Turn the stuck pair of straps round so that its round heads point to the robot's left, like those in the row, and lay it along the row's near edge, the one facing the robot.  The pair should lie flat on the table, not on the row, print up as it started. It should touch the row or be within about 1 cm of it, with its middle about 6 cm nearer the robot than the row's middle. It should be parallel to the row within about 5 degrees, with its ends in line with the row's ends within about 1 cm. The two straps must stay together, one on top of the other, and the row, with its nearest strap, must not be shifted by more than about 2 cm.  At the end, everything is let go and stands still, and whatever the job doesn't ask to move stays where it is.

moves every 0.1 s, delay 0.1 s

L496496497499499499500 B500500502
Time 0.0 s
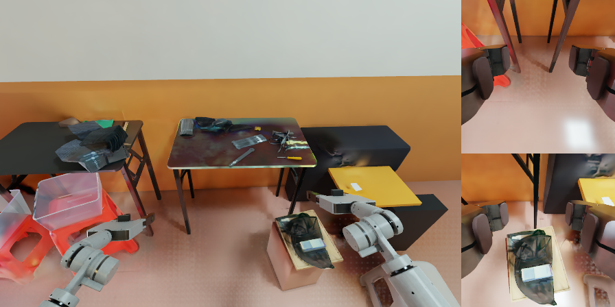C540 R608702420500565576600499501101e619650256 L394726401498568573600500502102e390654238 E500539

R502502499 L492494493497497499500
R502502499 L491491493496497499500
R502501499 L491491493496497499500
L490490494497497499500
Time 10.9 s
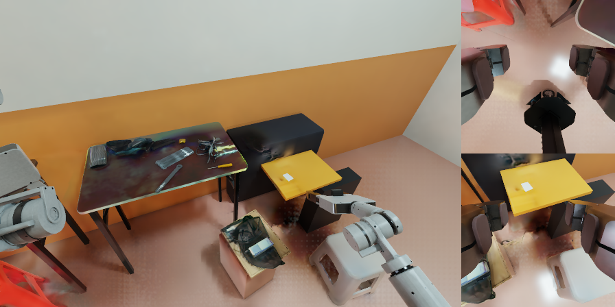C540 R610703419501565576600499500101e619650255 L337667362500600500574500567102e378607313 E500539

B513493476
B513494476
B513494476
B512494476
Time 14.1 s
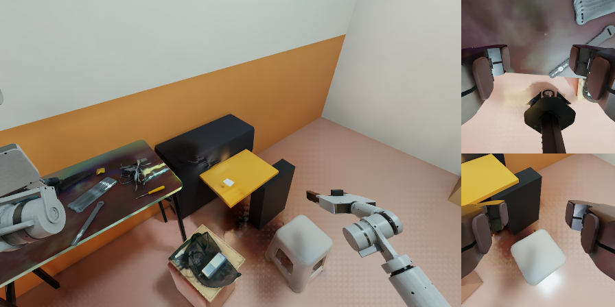C539 R610700418502565576600499499101e616648254 L336664364500600500575500566102e376604315 E500539

B513494476
B513494476
B513494476
B513494476
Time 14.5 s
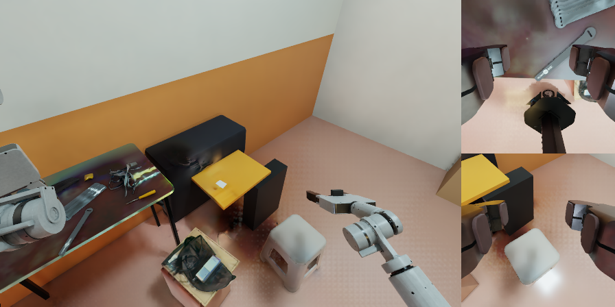C539 R611699421501565576600499500101e620647258 L338663364500600500574500567102e379603315 E500539

B513494476
B513494476
B510496482
B507497488
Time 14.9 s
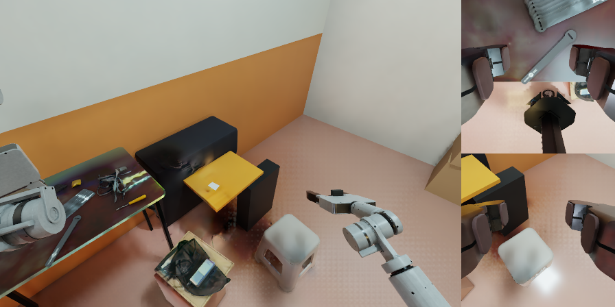C539 R608700418501565576600499499101e615647254 L334664363500600500575500567102e375604312 E500539

B504499492
hold
hold
hold
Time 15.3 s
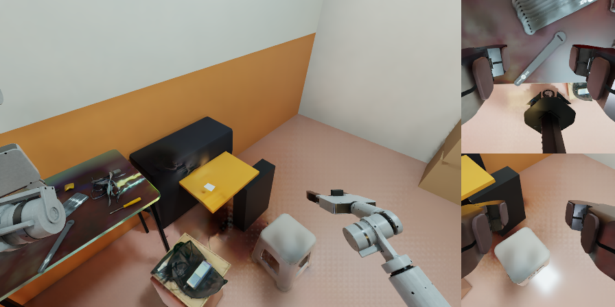C539 R606700419500565576600499500101e615647255 L333664361500600500574500567102e374604311 E500539

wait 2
L503503496500496499460
L506506493500491499460
L508507492500489500496
L507506494500492500483
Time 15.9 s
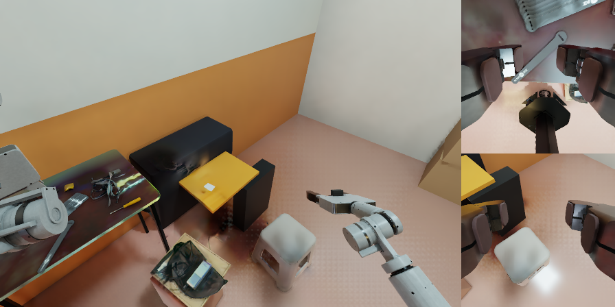C539 R606700419500565576600499500101e615647255 L334665358500600500566500575032e376605311 E500539

L507507494500494499514
L507508492500492500500
L508508490500491500505
L509508491500492500500
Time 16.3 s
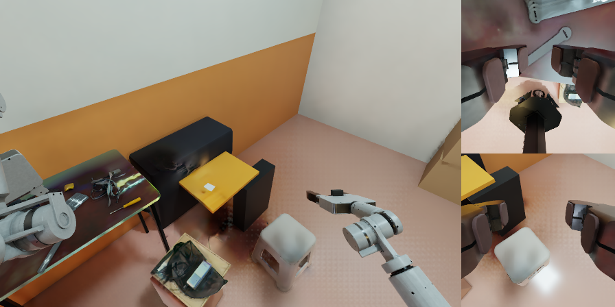C539 R606700419500565576600499500101e615647255 L336667356500600500558500581047e380609310 E500539

L506506494500495500500
L506506494500495500505
L507508492500493500500
L508509492500492500500
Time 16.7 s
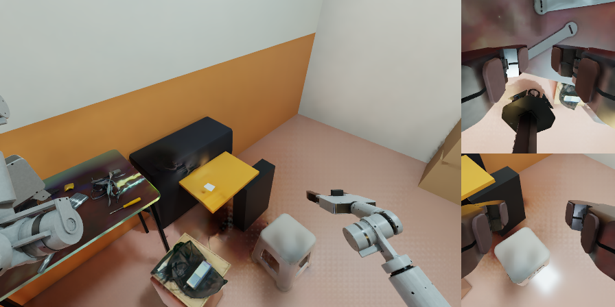C539 R606700419500565576600499500101e615647255 L340671352500600500549500587042e384612308 E500539

L508509491500492500505
L508508492500493499500
L507510493500493499500
L506511493500493500500
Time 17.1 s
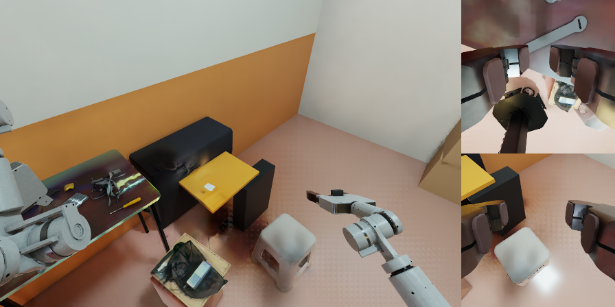C539 R606700419500565576600499500101e615647255 L342674349501600500540500592045e388615306 E500539

L507511492500493500500
L507510493500493500500
L506509494500493500500
L505509495500494500500
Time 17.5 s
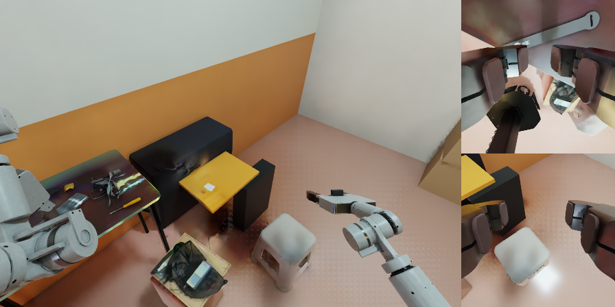C539 R606700419500565576600499500101e615647255 L345678346500600500530500595047e393618304 E500539

L504508495500494500500
L504507496500494500500
L504507496500495500500
L503506497500496500500
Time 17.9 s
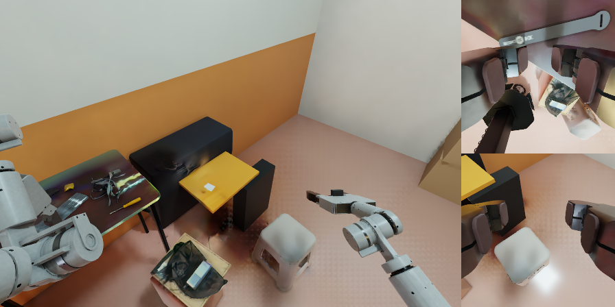C539 R606700419500565576600499500101e615647255 L346681345500600500521500598046e396620302 E500539

L502506497500496500500
L502505497500497500500
L503505497500497499500
L502503498
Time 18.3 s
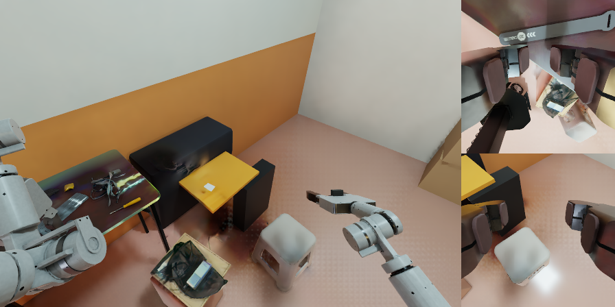C539 R606700419500565576600499500101e615647255 L347684343500600500516500599044e398622301 E500539

L501503499500497500500
L500503499500497500500
L501504499500497500500
L501503499500497500500
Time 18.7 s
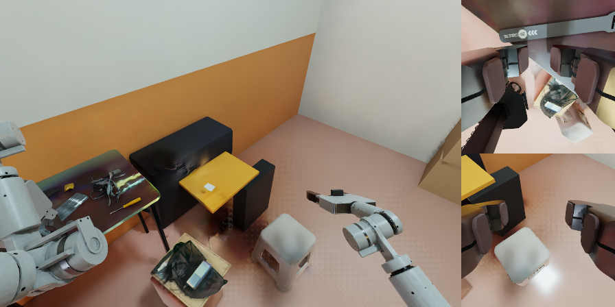C539 R606700419500565576600499500101e615647255 L347685343501600501511499599048e399622301 E500539

L501503499500498500500
L500503500500498500500
L501503500500497500500
L501502499
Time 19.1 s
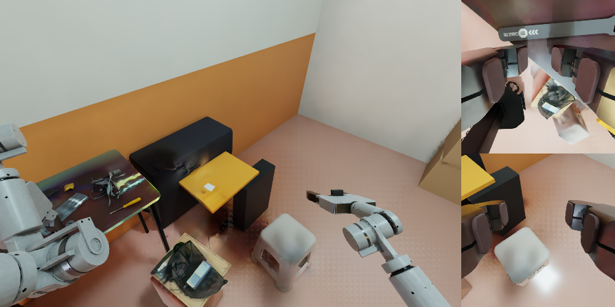C539 R606700419500565576600499500101e615647255 L348686343500600501508499600045e400622300 E500539

L501502499500498500500
L500503499499498500500
L500503500499498500500
L501502500500498500500
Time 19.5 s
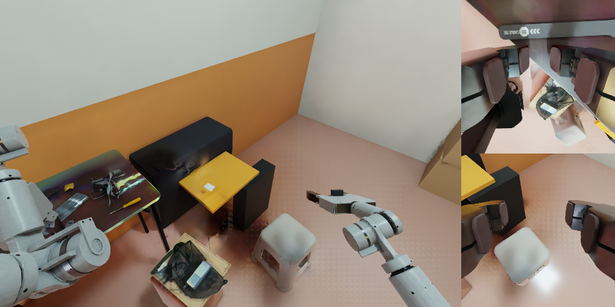C539 R606700419500565576600499500101e615647255 L348687342500600500504500600045e401623300 E500539

L501502499500497500500
L501503499
L500502499500498500500
hold
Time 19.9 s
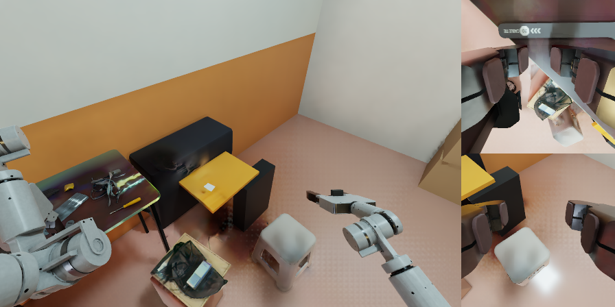C539 R606700419500565576600499500101e615647255 L348688342500600500501500600046e401623300 E500539

hold
hold
hold
hold
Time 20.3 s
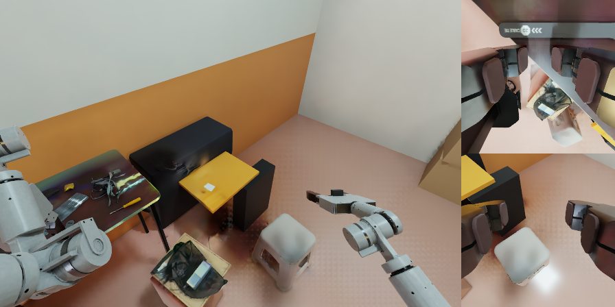C539 R606700419500565576600499500101e615647255 L348688342500600500501500600044e401623300 E500539

hold
hold
hold
hold
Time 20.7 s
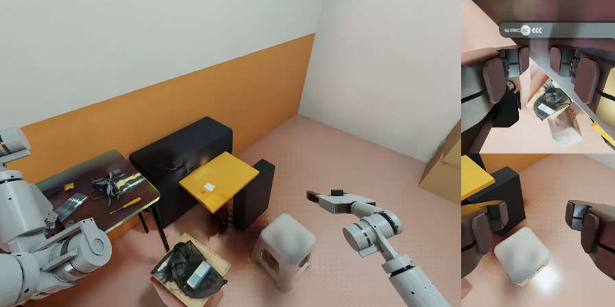C539 R606700419500565576600499500101e615647255 L348688342500600500501500600045e401623300 E500539

hold
hold
hold
hold
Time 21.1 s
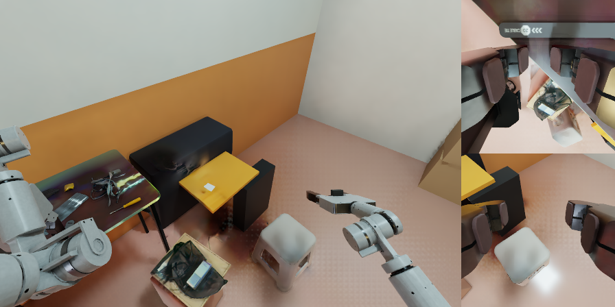C539 R606700419500565576600499500101e615647255 L348688342500600500500500600048e401623300 E500539

hold
hold
hold
hold
